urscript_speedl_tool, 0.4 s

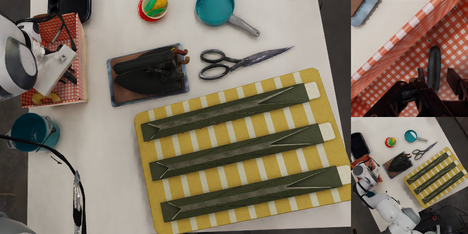R -478 758 271, -1 100 1, -61 0 -79, 40. Camera 784, -17 97 17, 98 18 0

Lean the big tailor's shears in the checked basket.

speedl(in_tool([0.003, 0.000, -0.151, 0.00, 0.00, 0.00]), a=5)
rq_move(141)
